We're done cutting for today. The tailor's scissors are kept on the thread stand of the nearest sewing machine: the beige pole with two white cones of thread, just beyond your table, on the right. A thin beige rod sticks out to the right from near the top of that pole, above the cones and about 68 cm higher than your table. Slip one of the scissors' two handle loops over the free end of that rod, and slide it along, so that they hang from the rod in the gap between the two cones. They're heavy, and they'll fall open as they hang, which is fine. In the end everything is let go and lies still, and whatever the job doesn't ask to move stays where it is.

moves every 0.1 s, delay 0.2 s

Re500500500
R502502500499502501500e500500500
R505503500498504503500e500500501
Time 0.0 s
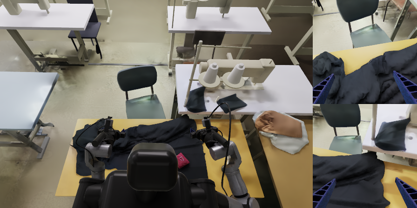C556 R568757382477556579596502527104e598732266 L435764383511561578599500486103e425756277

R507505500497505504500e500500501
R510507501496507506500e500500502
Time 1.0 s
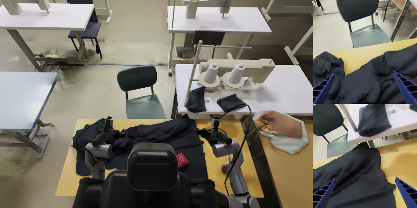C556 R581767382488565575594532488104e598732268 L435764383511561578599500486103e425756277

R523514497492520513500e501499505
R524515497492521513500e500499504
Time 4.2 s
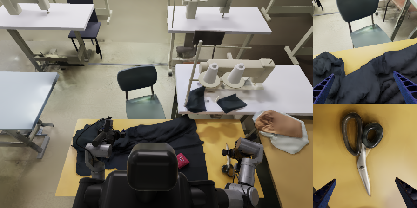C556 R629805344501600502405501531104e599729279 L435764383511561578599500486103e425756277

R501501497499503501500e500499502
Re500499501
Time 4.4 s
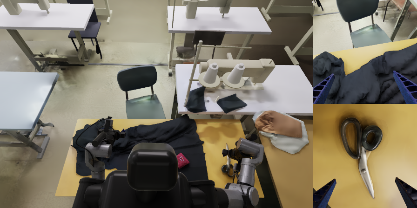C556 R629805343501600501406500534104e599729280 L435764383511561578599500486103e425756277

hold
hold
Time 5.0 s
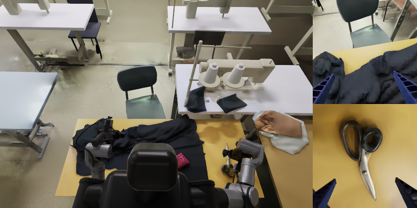C556 R629805342500600500407500536104e599729280 L435764383511561578599500486103e425756277

R503524503499499500467
R502525503499499500486
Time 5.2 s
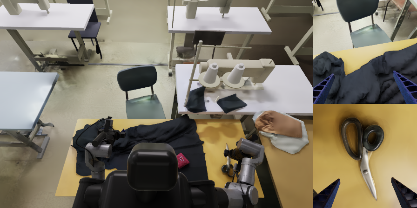C556 R631807343500600501407500536080e599729281 L435764383511561578599500486103e425756277

R500516502499499500495
R501513501
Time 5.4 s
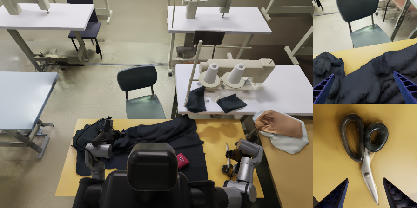C556 R632813344500600500406500535058e598730284 L435764383511561578599500486103e425756277

R501514501
R500514500
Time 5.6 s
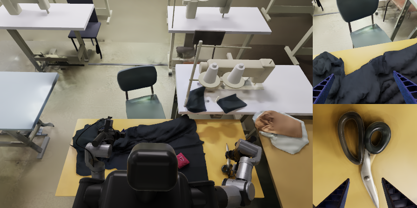C556 R632815344501600500406501535057e597730286 L435764383511561578599500486103e425756277

R500512500
R499510500
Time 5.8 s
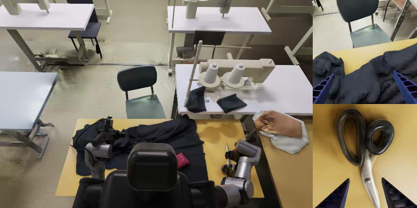C556 R632818344500600500406500535057e597730287 L435764383511561578599500486103e425756277

R499508500
R500507500
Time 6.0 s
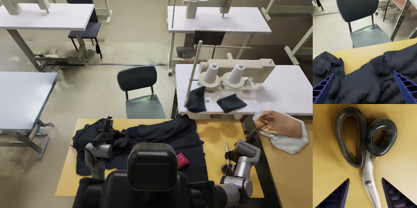C556 R632820345500600500406500535057e596730288 L435764383511561578599500486103e425756277

R499505500
R499506500
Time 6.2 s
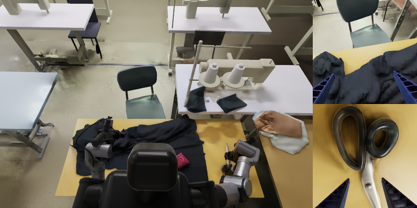C556 R633821345500600500406500535057e596730289 L435764383511561578599500486103e425756277

R499507500
R499506499
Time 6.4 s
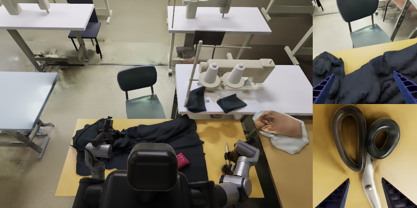C556 R633822345500600500406500535057e595730290 L435764383511561578599500486103e425756277

R499503499
R499503499
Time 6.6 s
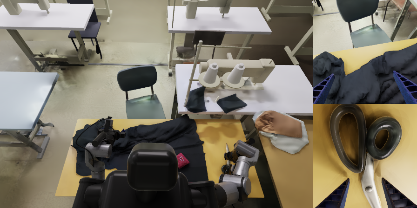C556 R633823345500600500406500535057e595730291 L435764383511561578599500486103e425756277

R499503499
R499503498
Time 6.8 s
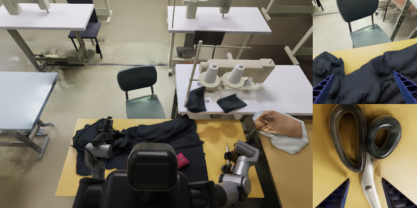C556 R633823345500600500406500535057e595730291 L435764383511561578599500486103e425756277

R499503498
R499503498
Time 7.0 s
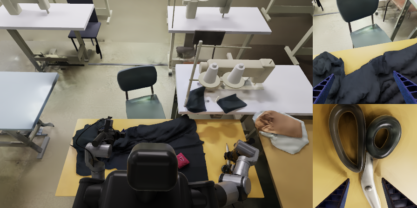C556 R633823345500600500406500535057e595730291 L435764383511561578599500486103e425756277

R499503498
R499503498
R499503498
R499503498
R499503498
R499503498
R499503498
R498505496500499500483
R497507495500499500483
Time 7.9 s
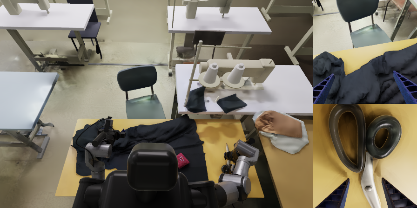C556 R633823345500600500406500535057e595730291 L435764383511561578599500486103e425756277

R498507494499499499491
R497506494
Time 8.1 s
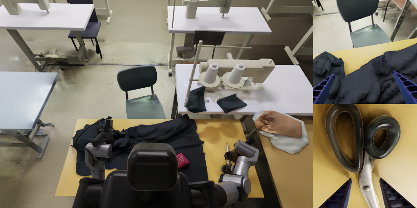C556 R632823346500600501406500534042e595730290 L435764383511561578599500486103e425756277

R497505494
R497506494
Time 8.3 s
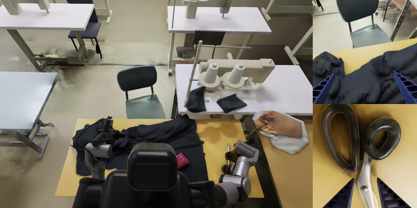C556 R632823346501600501406501534041e595731290 L435764383511561578599500486103e425756277

R497506494
R497506494
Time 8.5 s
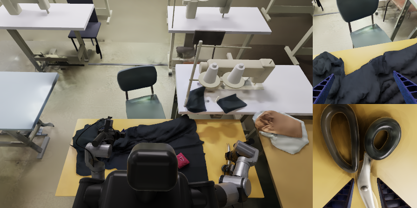C556 R632823346501600502406501534041e595731289 L435764383511561578599500486103e425756277

R497506494
R497506494
R497506494
R497506494
R497506494
R497506494
R497506494
R497506494
R498500496498500501537
R499494497498500501537
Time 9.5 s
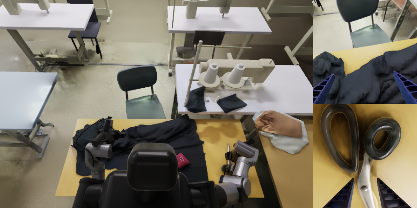C556 R632823346501600502406501534041e595731289 L435764383511561578599500486103e425756277

R500495499500498500523
R501498500501496500505
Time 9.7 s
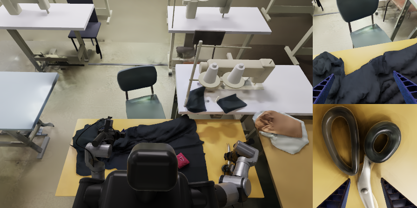C556 R632823344500600499406501535073e595731289 L435764383511561578599500486103e425756277

R500504497
R500506499
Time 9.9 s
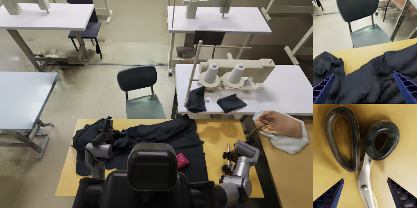C556 R632822344500600500405500532077e595731289 L435764383511561578599500486103e425756277

R499506500
R498504500
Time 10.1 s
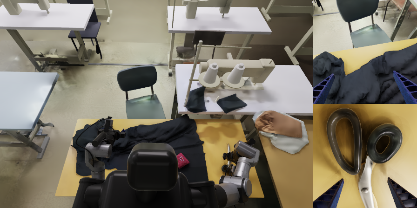C556 R633823344500600500405500532077e595731289 L435764383511561578599500486103e425756277

hold
hold
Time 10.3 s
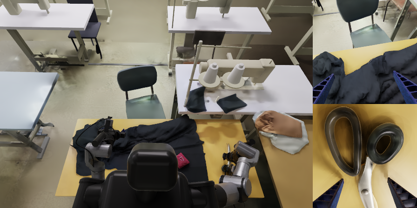C556 R632824344500600500405500532077e595731289 L435764383511561578599500486103e425756277

hold
hold
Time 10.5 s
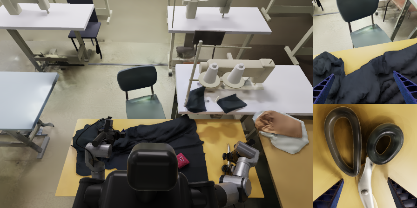C556 R632824344500600500405500532077e595731290 L435764383511561578599500486103e425756277

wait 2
R496498497498495500526
R493496494496490500526
R493496491495486499514
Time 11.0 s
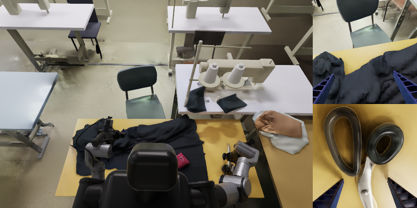C556 R631824344500600499404500529089e595731289 L435764383511561578599500486103e425756277

R493498490494484499500
R494499489494483500500
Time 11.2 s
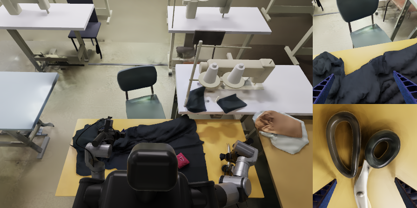C556 R630823342501600496402502519102e595731289 L435764383511561578599500486103e425756277

R495499490494483500500
R497498490495484499500
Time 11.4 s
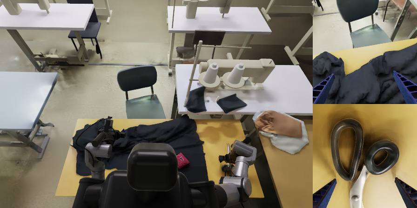C556 R628823339502600491400502506102e595731289 L435764383511561578599500486103e425756277

R497499491495485499500
R500499493496491500500
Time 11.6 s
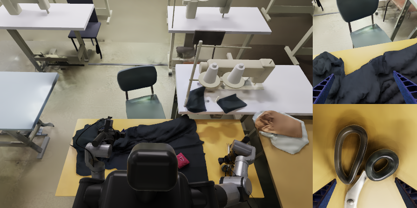C556 R627823338503599488400502494102e596731289 L435764383511561578599500486103e425756277

R501499494497492500500
R502498494497491500500
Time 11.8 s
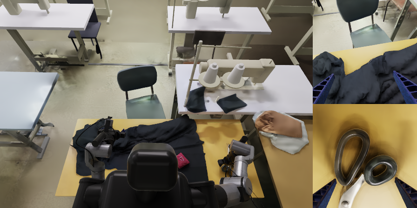C556 R626823336504599485401502487102e596731289 L435764383511561578599500486103e425756277

R501499493496490500500
R501499495497494500500
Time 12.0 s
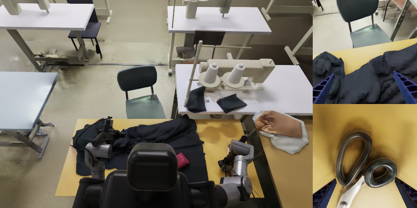C556 R627823335505599484402502480102e596730289 L435764383511561578599500486103e425756277

R501499495498494500500
R502500493497492499500
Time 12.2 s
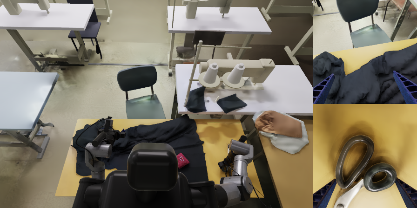C556 R627823334506598481403501474102e596730289 L435764383511561578599500486103e425756277

R502500495498494499500
R502499498
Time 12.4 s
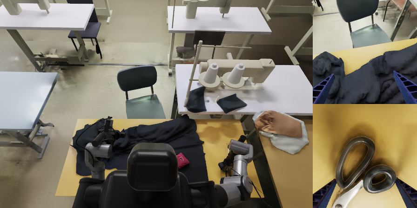C556 R627823333507598480405501469102e596730289 L435764383511561578599500486103e425756277

R502499499
hold
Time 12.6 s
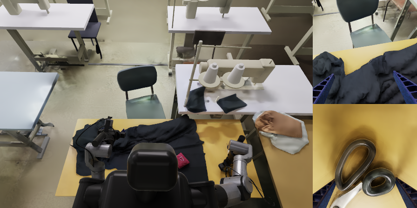C556 R627823332508597479406501466103e596730289 L435764383511561578599500486103e425756277

hold
R501499499500500500460
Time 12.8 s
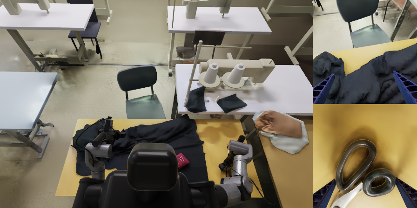C556 R627823332508597479406501466103e596730289 L435764383511561578599500486103e425756277

R500499500500500500460
R500500500500500500460
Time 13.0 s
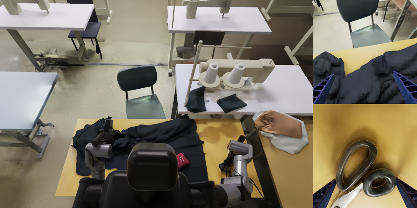C556 R627823332509597479406501466091e596730289 L435764383511561578599500486103e425756277

R500500500500500500460
R500500500500500500460
